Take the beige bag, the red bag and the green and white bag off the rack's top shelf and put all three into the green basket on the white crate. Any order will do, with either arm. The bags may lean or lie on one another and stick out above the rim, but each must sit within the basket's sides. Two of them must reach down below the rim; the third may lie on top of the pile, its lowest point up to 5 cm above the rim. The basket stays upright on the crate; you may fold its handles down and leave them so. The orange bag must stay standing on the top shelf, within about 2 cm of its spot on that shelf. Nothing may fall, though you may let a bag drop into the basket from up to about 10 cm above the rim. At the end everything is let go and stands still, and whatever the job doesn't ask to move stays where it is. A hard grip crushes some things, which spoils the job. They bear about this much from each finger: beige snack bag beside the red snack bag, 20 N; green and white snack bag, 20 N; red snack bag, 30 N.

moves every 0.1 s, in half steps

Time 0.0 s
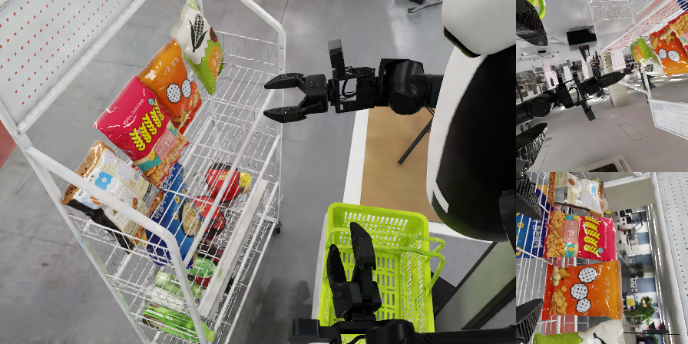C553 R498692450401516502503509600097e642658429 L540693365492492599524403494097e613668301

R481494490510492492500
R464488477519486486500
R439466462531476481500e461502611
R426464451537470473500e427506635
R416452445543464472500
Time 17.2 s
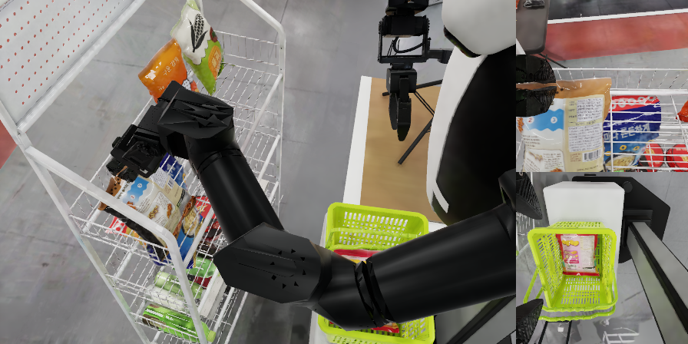C553 R581702423505584446486447416097e615584496 L430688391450582528577557470002e516632310

L572526482496502480500
L550492487496508470500
L527458492496514462500
L510470490496504470522
L503490497497494484522
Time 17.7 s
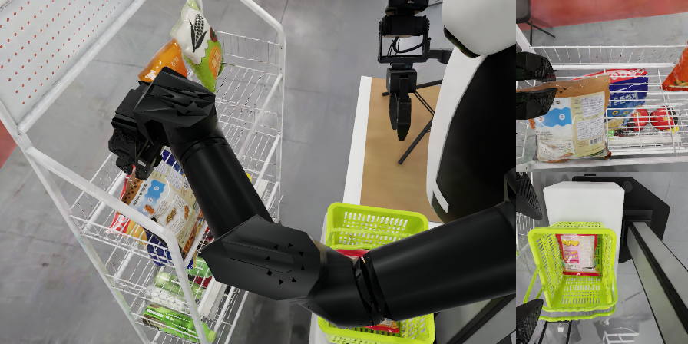C553 R581702423505584446486447416097e615584496 L438683388471592527585537464007e513626308

L516512499494492483540
L513512495492492483532
L506504499496496491521
L504504499498496492532
L507508496495496489526
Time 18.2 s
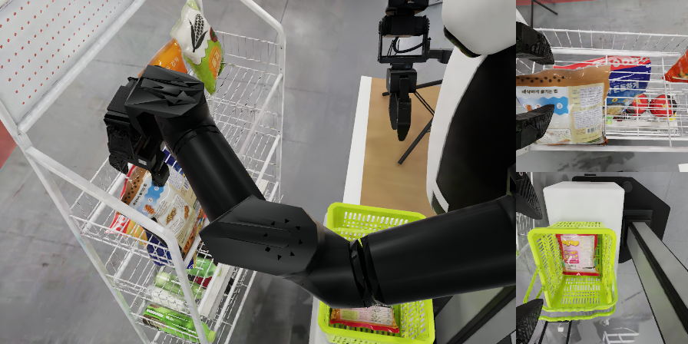C553 R581702423505584446486447416097e615584496 L441687387483596521592524467060e513624315

L508506498495496489519e494480520
L508504500496496491530e496478519
L505504495494494491525
L507506496496496491518
L504502499499498494508
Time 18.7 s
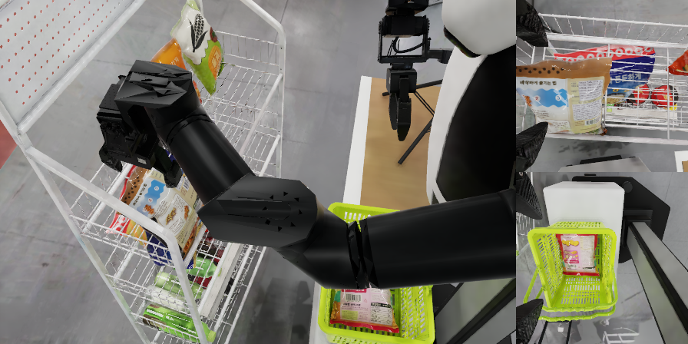C553 R581702423505584446486447416097e615584496 L443689386491598518594514470095e512620319

hold
hold
hold
hold
L499518504
L497538507500496500500
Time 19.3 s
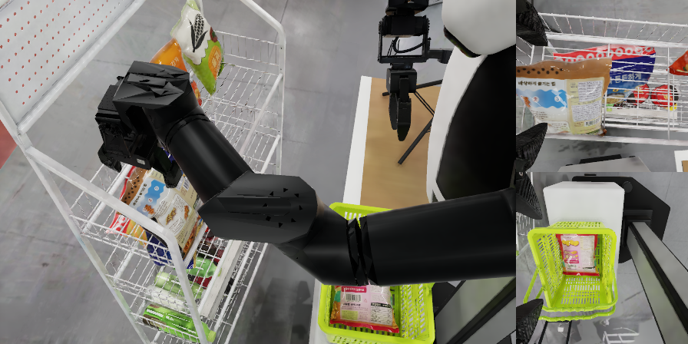C553 R581702423505584446486447416097e615584496 L443691387491598517594514471096e512621321

L499548504
L500546502
L498542500
L498540500
L502524500500500500494
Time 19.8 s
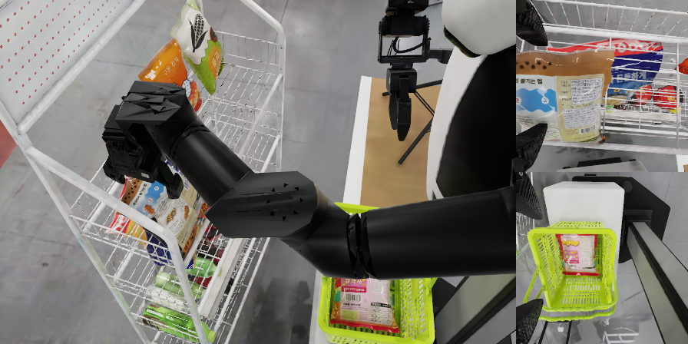C553 R581702423505584446486447416097e615584496 L442701387491598517595514472096e514624325

L508510498500500500494
L506502499500500500494
L502502498500500500488
L503496495500500500488
L505488493498500498488
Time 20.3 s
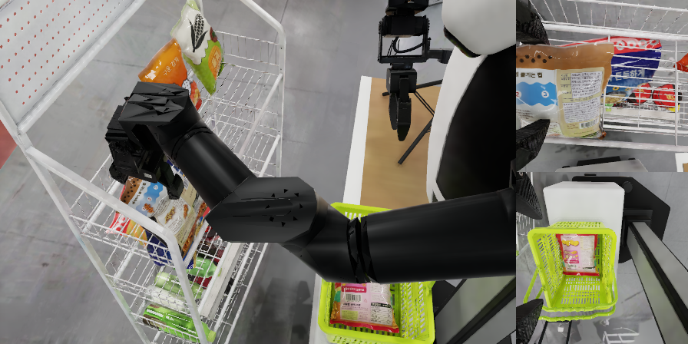C553 R581702423505584446486447416097e615584496 L444700387491598518595514471085e514624323

L507484492498500498488e493486485
L507480494500500500488e492486481
L507478492500500500488
L508480492498500498488
L511482494498500498488
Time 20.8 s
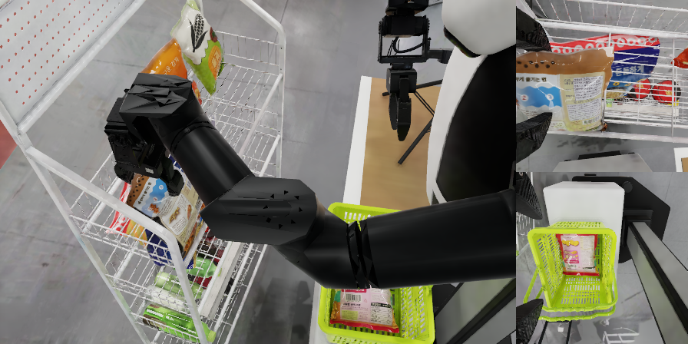C553 R581702423505584446486447416097e615584496 L446695386493598517595512471072e513622320

L511482494500500500488
L508482492500500500488
L508482492500500498488
L511484494500500498488
L511484494500500500488
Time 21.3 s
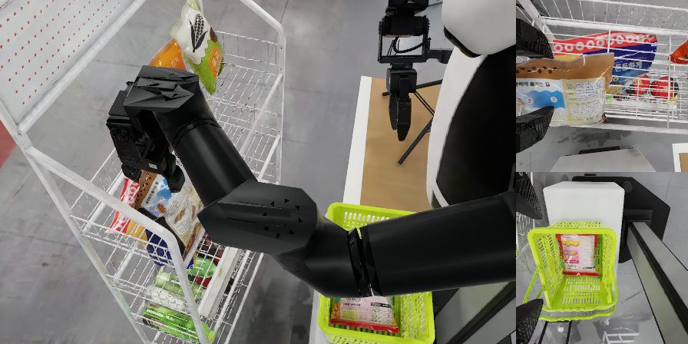C553 R581702423505584446486447416097e615584496 L450691385494598517595510471057e512621316

L513484493500500500488
L512484491498500498488
L512486491498500498488
L513488493500500500488
L517488492500500498488
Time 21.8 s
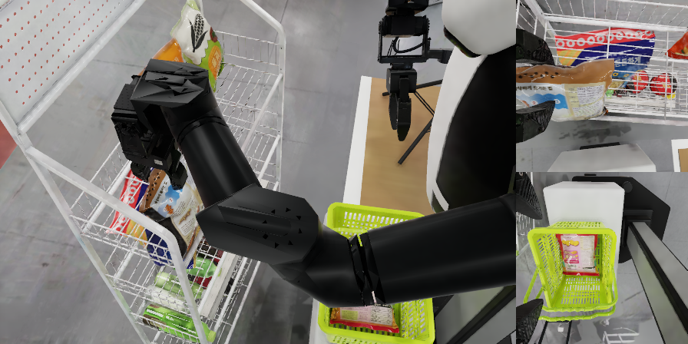C553 R581702423505584446486447416097e615584496 L453687383496599516595509471042e511620312

L518488490500500498488e497486484
L516490490498500498488
L516492490498500498488
L519492492500500498488
L520492489500500498488
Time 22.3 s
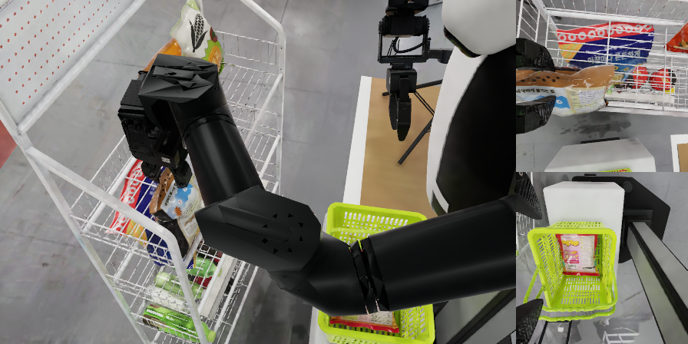C553 R581702423505584446486447416097e615584496 L458684382497599516595507471029e510618309

L526494488499498496488
L532494487497500497488
L536496486497500497488
L536500486499500496488
L530504487499500496490
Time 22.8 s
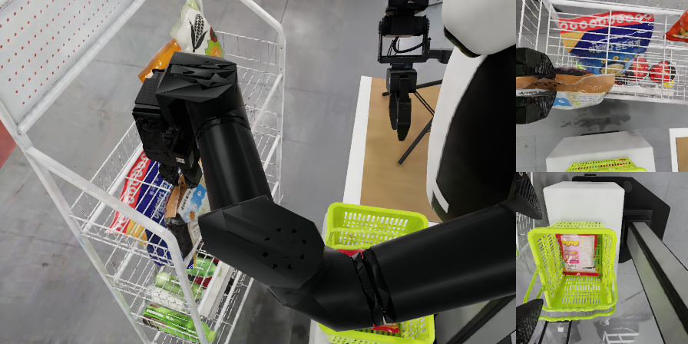C553 R581702423505584446486447416097e615584496 L465682379499599515596505471013e510617304

L519502492499500496492e498490490
L509500496498500498495e497486497
L503496495
L502490498
L502478500
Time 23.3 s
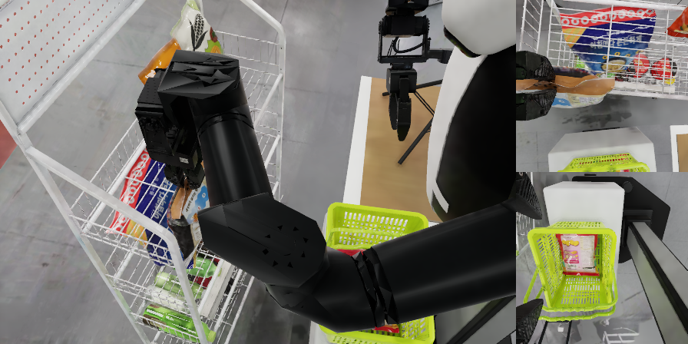C553 R581702423505584446486447416097e615584496 L467680378501599514596503471009e510615303

L500470502
L500478502
L500492500
hold
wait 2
L509484502502502500500
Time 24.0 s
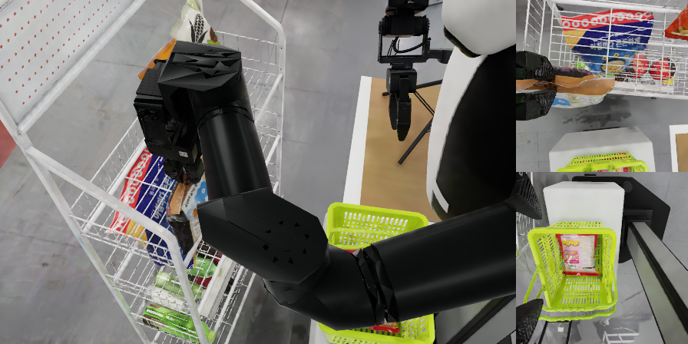C553 R581702423505584446486447416097e615584496 L467677378501599514596503471009e510613303

L515470505502504500500
L534456507505510503500
L551454507507516505500
L574470492510524506500
L589486474512530508500e518504414
